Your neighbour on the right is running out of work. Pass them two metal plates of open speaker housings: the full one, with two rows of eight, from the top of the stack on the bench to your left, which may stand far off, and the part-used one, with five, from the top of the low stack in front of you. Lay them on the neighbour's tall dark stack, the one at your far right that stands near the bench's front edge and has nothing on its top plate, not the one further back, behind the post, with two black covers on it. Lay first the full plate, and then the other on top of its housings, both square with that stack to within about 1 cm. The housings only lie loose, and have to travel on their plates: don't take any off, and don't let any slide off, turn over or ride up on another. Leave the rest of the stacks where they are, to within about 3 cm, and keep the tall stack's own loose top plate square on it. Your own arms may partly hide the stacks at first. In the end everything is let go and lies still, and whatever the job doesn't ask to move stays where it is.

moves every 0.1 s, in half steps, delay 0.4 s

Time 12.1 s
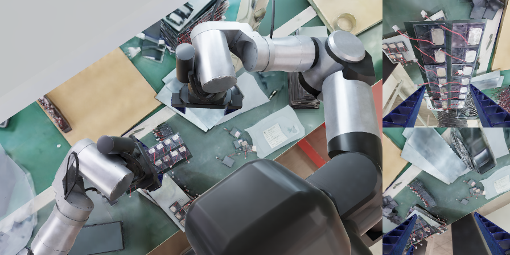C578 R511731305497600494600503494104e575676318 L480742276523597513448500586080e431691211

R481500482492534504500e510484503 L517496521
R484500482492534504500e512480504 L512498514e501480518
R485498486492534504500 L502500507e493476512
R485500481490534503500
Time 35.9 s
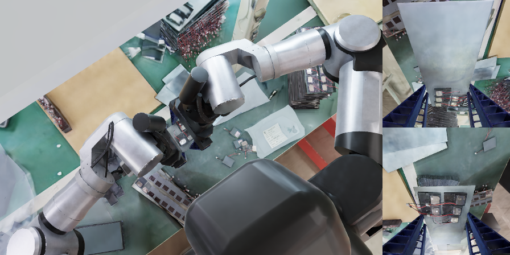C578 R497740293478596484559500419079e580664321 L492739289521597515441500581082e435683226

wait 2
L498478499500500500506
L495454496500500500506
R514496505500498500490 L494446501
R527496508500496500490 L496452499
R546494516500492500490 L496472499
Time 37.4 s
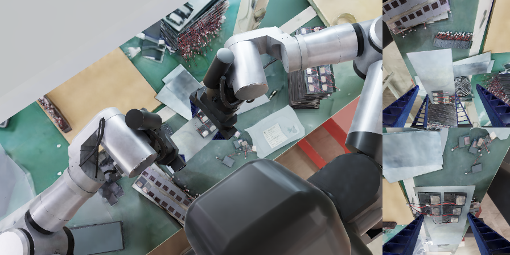C578 R514738298480596482567500426079e595658318 L490728288521597515441500580102e432675227

R568492527500490500490 L494494498
R539494515 L497498498
R539494515501496498490 L497498498
R555490517500490500490 L494496495e492486497
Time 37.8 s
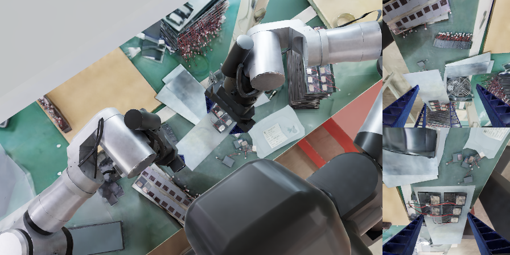C578 R524736302481596481572500431079e603653315 L490728287521597515441500580102e431675227

R567492524500490500490 L492496497e491484495
R541496516 L496498499
R539494515501496498490 L495498496
R555492520500490500490 L494498495
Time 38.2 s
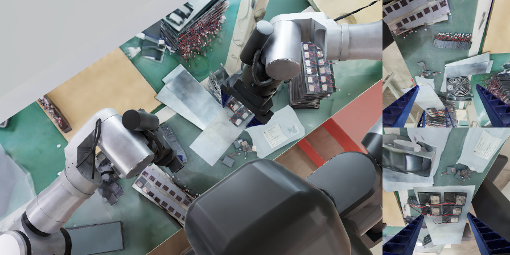C578 R535735305482596480577500436079e610647311 L489727287521597515441500580102e431674226

R568492527501490498490 L492496497
R541496516 L495498496
R538496519498492499490 L494498495
R552494531497484500490 L492498494
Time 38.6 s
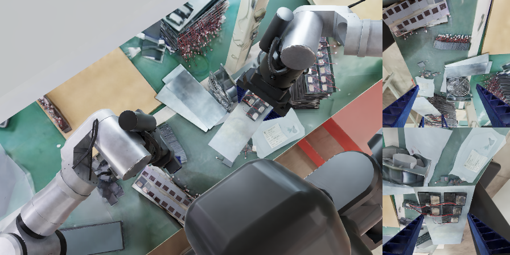C578 R546733309484596479581501441079e616642307 L488727286521597515441500580102e430672225

R564496542501486498490 L489498494
R537498524501494498490 L494500495
R533498529498490499490 L492498494
R542498543500480500490 L491496493
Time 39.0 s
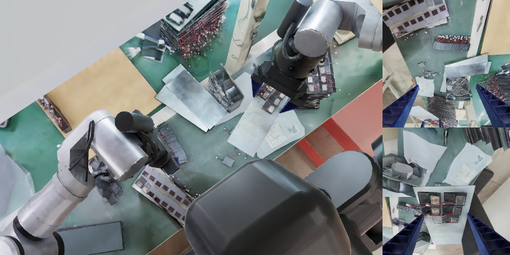C578 R554732313485596478585501447079e618638304 L487726286521597515441500580102e429672224

R544500554500480500490 L489496494
R538500555500478500490 L489496494
R533500561500476500490 L488496493
R528500555500480500490e485540519 L491498493
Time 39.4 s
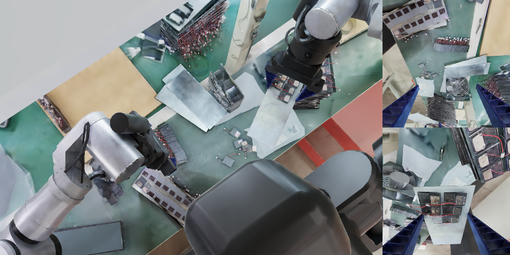C578 R565731321489597477591500458079e619637303 L485725285521597515441500580102e428671223

R527500556502480501490e482542519 L491498493
R533500559500476503490 L491498493
R528500552500480500490 L489498494
R527500554500482500490 L492498494e493488492
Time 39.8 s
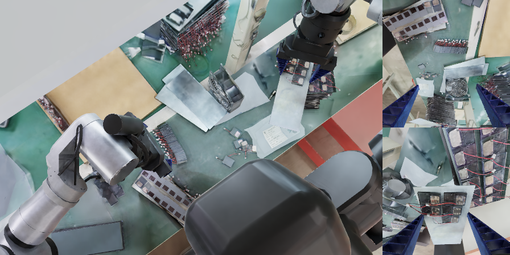C578 R574731332494597475597500475079e616643307 L482724284521597515441500580102e426670221

R528502552500482503490 L494498495e495488494
R528504545500486500490 L494498498
R523502536500488500490 L495498496
R508500519
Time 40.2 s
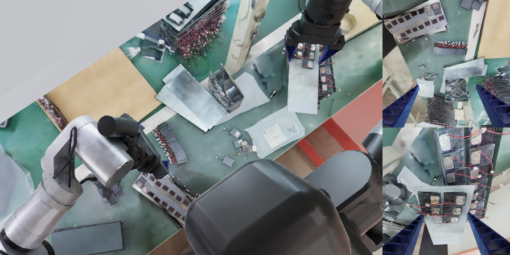C578 R581731344498597474600500492079e611650311 L480724283521597515441500580102e425670220

R510504513
R515508514500496500490 L498500499
R515508514 L497500498
R511506511
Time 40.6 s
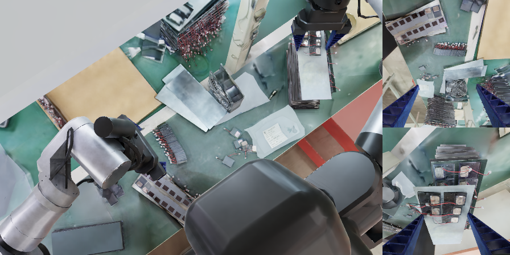C578 R586732352500597474600500503079e605655315 L479723282521597515441500580102e425668218

R508504509e484494508
R507504508500498500490e485492506 L498500499
R511502509
R509502507 L498500499
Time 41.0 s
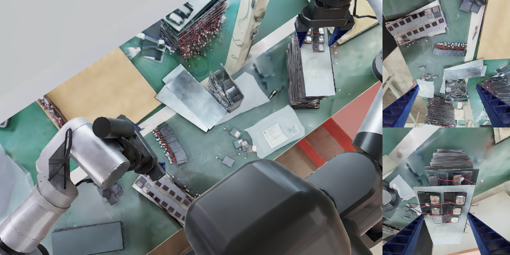C578 R589733355501597475600501505079e602656316 L479723282521597515441500580102e424668218

R507504508 L498500499
R504504505
R502502501
hold
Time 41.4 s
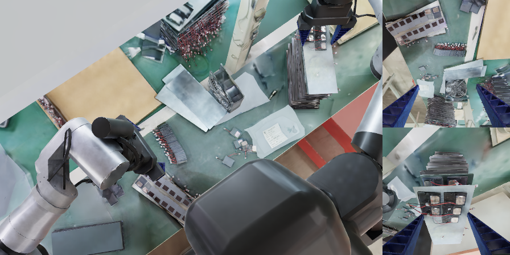C578 R590734356501597475600501506079e600655317 L479723282521597515441500580102e424668218

hold
hold
R500506500
R500512500
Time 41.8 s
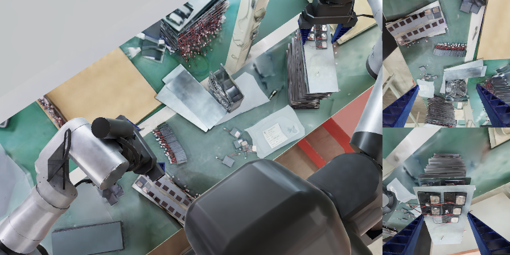C578 R591734357501597475600501505079e598656317 L478723282521597515441500581102e424668218

R500512500
R501512498
R501514498
R500514500
R498510499
R500508500
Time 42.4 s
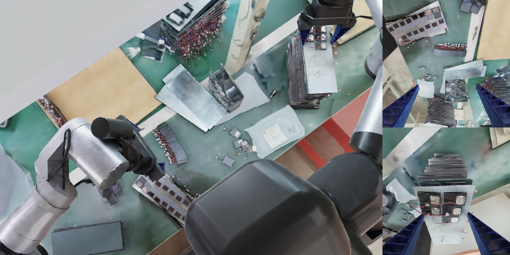C578 R591736357501597475600501506079e598657317 L478723282521597515441500581102e424668218

R500510500
R500510500
R500500500
hold
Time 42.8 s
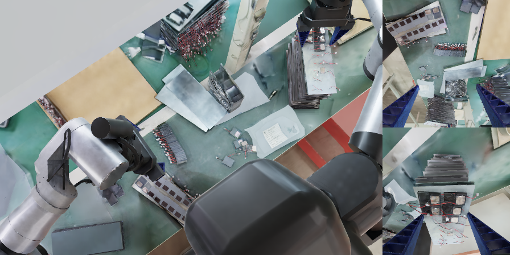C578 R591738357501597475600501506079e598658318 L478723282521597515441500581102e424668218

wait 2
R500502500500500500520
R500502500500500500520
R500500500500500500513
hold
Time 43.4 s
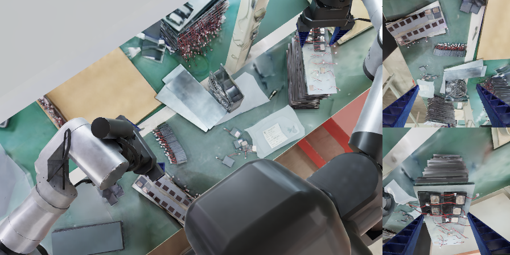C578 R591738357501597475600501506079e598658318 L478723282521597515441500581102e424668218

hold
hold
hold
R500486500
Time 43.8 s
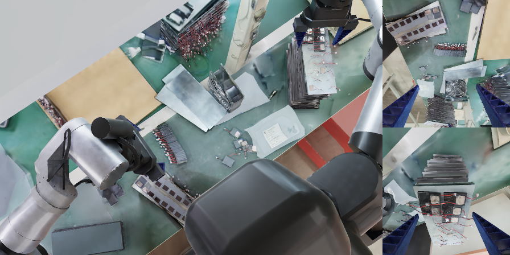C578 R591738357501597475600501506097e598658318 L478723282521597515441500581102e424668218

R500472503
R499446507500500500505
R500428510500500500505
R500440510
R501458506
R502478501
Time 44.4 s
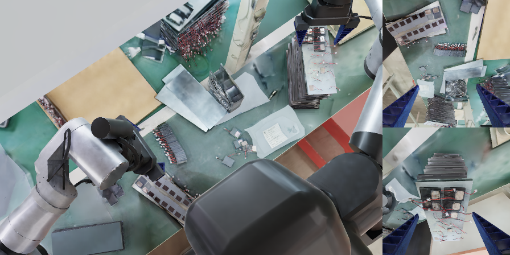C578 R591734357501597474600500506098e598656318 L478723282521597515441500581102e424668218

R500492503
hold
hold
hold
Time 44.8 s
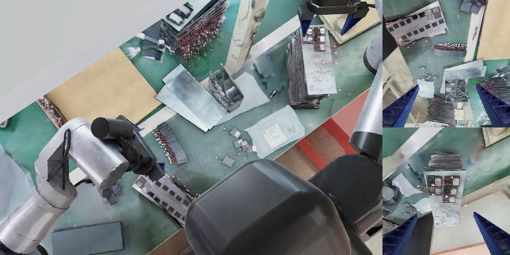C578 R591724358501597474600501506101e596652318 L478723282521597515441500581102e424668218

hold
hold
hold
hold
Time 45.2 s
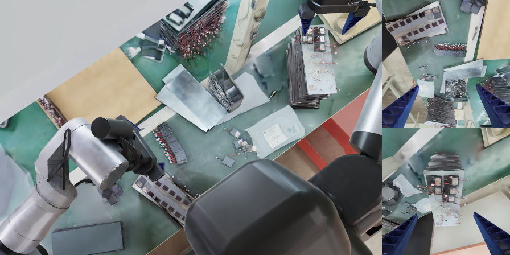C578 R591723358501597474600500506101e596652318 L478723282521597515441500581102e424668218

hold
hold
hold
hold
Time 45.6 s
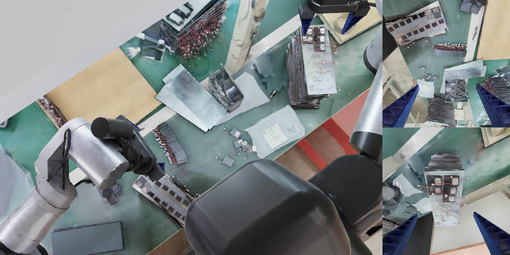C578 R591723359501597474600500506101e596652318 L478723282521597515441500581102e424668218

hold
hold
hold
hold
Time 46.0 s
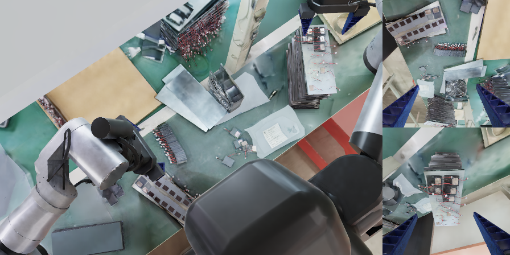C578 R591723359501597474600500506101e596652318 L478723282521597515441500581102e424668218

done
